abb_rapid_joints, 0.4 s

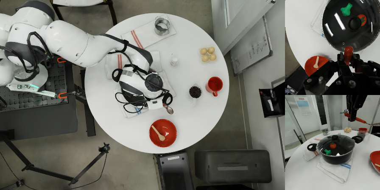R joints -4 31 -17 -105 14 134 12, 605 -209 252, -2 4 -100, 65 76 2, 16. Camera 536 -423 1444, 3 19 -98, 99 -13 0
MoveAbsJ [-3.8,30.8,-17.4,-105.2,13.6,133.7,12.4], vmax, fine, tool0;
g_MoveTo 16.2;

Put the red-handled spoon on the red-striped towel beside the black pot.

MoveAbsJ [10.8,19.5,-18.6,-126.5,5.2,152.0,26.6], vmax, fine, tool0;
g_MoveTo 0.0;
